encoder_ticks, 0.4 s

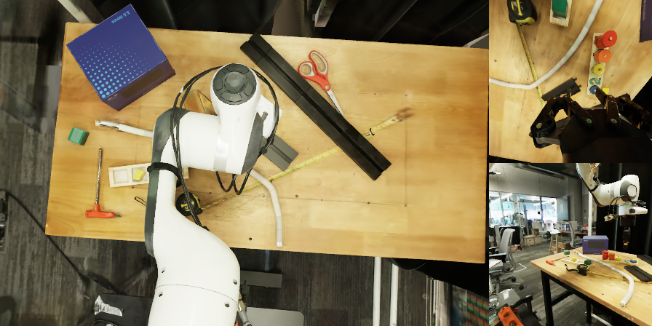R joints 0 34 -2 -87 1 122 63, 706 -18 117, 0 1 -100, 91 41 0, 59. Camera 547 -51 1023, 6 1 -100, 12 -99 0
2048,2436,2028,1054,2059,3434,2768,59

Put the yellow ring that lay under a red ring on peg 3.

2040,2387,2025,990,2055,3447,2752,60
